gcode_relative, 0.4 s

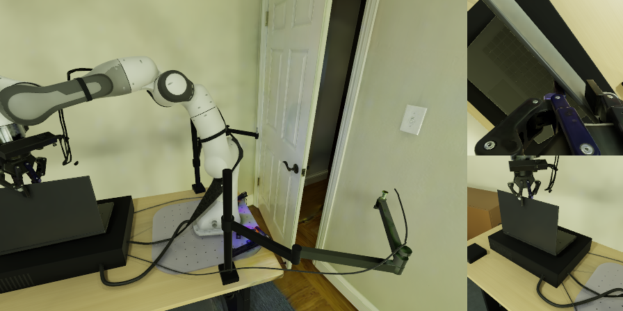R -70 642 334, -2 -5 -100, -79 61 -1, 26. Camera -830 206 740, 87 -26 -43, -28 -96 0

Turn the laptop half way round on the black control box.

G91 G1 X0.2 Y1.0 Z-0.1 A0.1 B0.1 C-0.3 S0.4
